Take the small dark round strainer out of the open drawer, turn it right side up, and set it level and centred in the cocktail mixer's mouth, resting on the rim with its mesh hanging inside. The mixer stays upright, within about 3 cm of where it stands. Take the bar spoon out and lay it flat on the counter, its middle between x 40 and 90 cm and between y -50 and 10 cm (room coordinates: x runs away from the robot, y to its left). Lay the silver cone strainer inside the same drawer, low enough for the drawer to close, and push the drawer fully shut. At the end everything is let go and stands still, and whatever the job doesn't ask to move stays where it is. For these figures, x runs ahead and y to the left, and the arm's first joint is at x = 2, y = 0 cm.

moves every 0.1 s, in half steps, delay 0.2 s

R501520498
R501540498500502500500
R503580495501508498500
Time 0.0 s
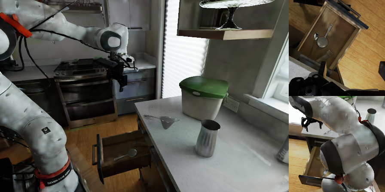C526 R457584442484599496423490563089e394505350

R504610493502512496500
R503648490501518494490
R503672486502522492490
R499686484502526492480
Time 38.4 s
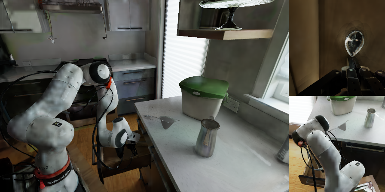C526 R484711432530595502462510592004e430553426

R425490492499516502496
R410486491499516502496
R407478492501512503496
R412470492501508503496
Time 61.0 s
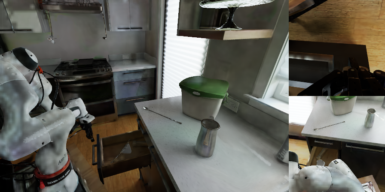C526 R401692453522597488473518595000e354537402

R502504501
hold
hold
hold
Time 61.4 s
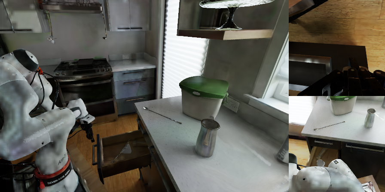C526 R401694454523596487474519595000e353539403

R498496499
R498496499
R498496499
R498496499
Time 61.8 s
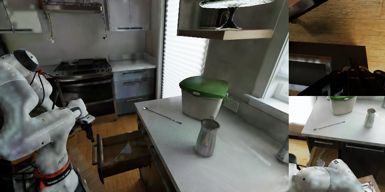C526 R401694454523596487473519594000e353539403

R498496499
R498496499
R498496499
R498496499
R498496499
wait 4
R502498496
R504500497
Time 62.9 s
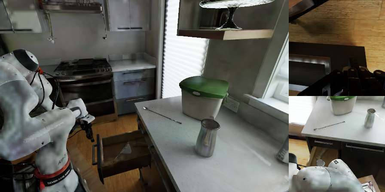C526 R401693454522597487473519594000e353539402

R502500496
hold
hold
hold
hold
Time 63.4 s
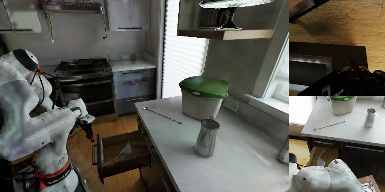C526 R401693454522597487473519594000e354539403

R510500503
R518500505
R528500510502500496500
R534500513
R540502514503500495500
R543504516502500492500
R552506521503500490500
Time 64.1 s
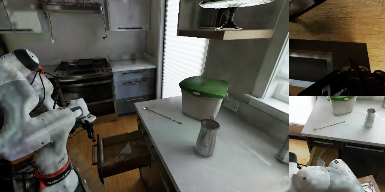C526 R404693454522597487474519595000e354538403

R561506526504498488500
R581508531504498484500
R601508540506496480500
R622508547507496479500
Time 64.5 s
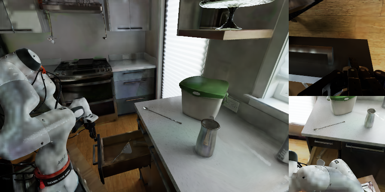C526 R408692455522597486475519595000e356539405

R634508550508496477500
R622508547506496476500
R622508547506496476500
R622508547506496476500e511556549
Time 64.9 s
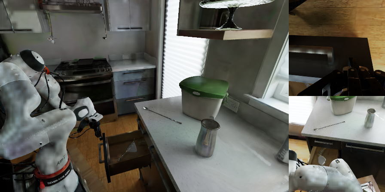C526 R420692459527596488476518595000e358542409

R620510547506494476500
R624510548506494476500
R628510549506494476500
R628508549504494475500
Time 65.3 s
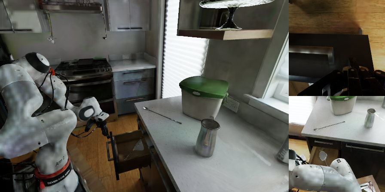C526 R433692463532594490478518596000e360546414

R629508550505494473500
R631508551505494473500
R627508551505494473500
R627508551504494475500
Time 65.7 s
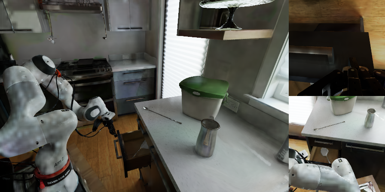C526 R446692467538592492479517596000e364550420

R629508550504494475500e536568548
R625508550506492476500
R627508551505494478500
R625510550506494480500
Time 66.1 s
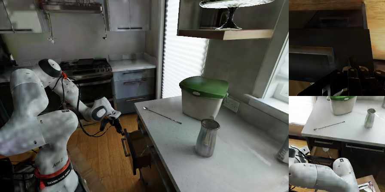C526 R460692471545589493480517596000e368556425

R605510544502494483500
R596510542501492485500
R584510538500492487500
R570512535501492489500
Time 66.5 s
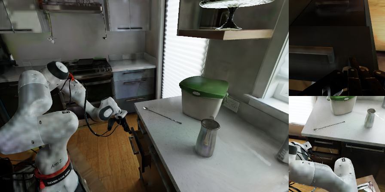C526 R474692475548587494482516597000e375560429

R563512531500492491500
R557512530500492491500
R551514527500494491500
R541514524500494491500
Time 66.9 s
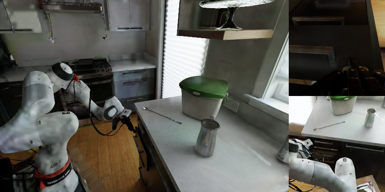C526 R480692478549587495481516597000e379562431

R537516524499494493500
R535516523499492493500
R535516523499492493500
R537516524499492493500
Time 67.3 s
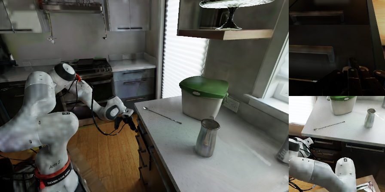C526 R484692479549587495482516597000e381563432

R538516522499494493500
R532516521499494493500
R528516519499494493500
R522516518498494495500
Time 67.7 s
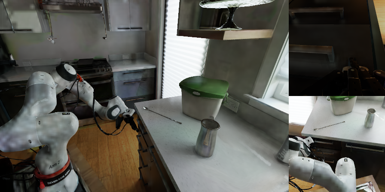C526 R486691480550587495482516597000e383563433

R518516517498494495500
R518516517498494495500
R518516517498494495500
R518516517498494495500
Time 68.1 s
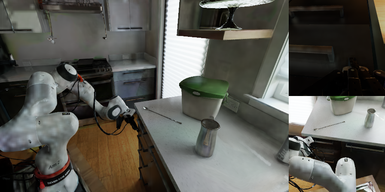C526 R487692480550587495481516597000e383564433

R519516515499494493500
R519514515499496493500
R520514513501496494500
R520514513501496494500
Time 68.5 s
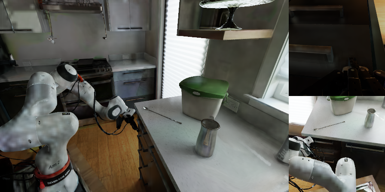C526 R486692480550586495480517597000e383564433

R519512510501496494500
R519510510501498494500
R519510510
R520508509
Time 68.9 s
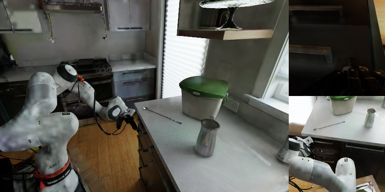C526 R486693481550586495480517596000e382564433

R520508509
R503498504
R486488497
R453468486500498496540
R420450476500498496540
R401444466502500496540
R387446456500502500540
R398456453501504503540
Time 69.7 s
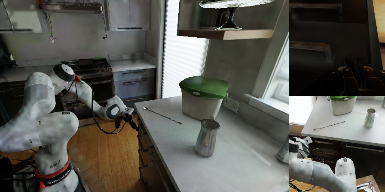C526 R482688481553584497478518596024e377563431

R416464453500506504540
R443478458499506506540
R462488464499506506535
R475494471499506506526
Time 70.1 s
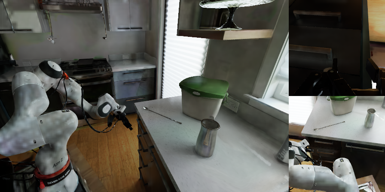C526 R471682479555583498477517596063e367558425

R479498475499506506516
R479498480499506506506
R478500482499506506500
R478498486499504506500
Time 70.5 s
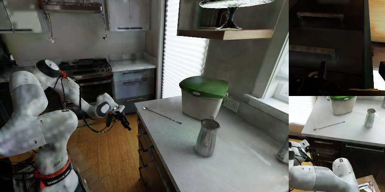C526 R470681477555584497478518596089e365556424

R482498491
R488498493
R495498497
R503500499
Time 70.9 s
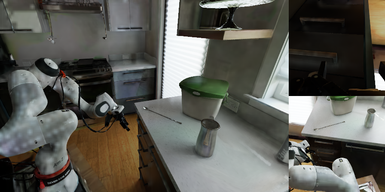C526 R467681475552585496479517596089e365554423

R506500501
R506500501
R505502503
R505502503
R504502502
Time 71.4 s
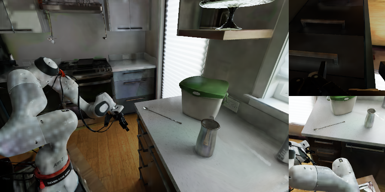C526 R467681475552585496479517596089e365554422

R504502502
R504502502
R504502502
R504502502
R504502502
R504502502
R504502502
R504502502
R503502504
R503502504
R500500504
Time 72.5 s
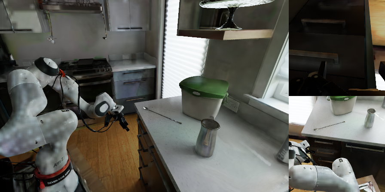C526 R467681474552585496479518596089e365554423

R501500503
hold
hold
hold
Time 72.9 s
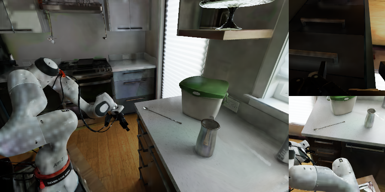C526 R468681475552585496479518596089e365554423

hold
hold
hold
hold
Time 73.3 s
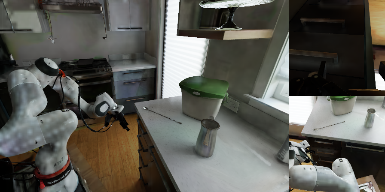C526 R468681475552585496479518596089e365554423

hold
hold
hold
hold
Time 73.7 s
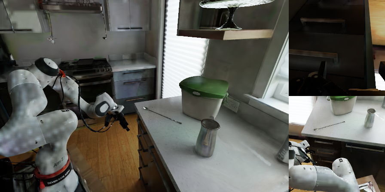C526 R468681475552585496479518596089e365554423

hold
hold
hold
hold
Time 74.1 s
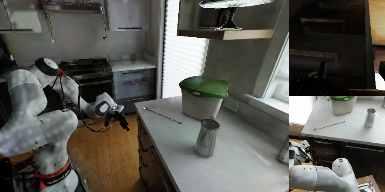C526 R468681475552585496479518596089e365554423

done
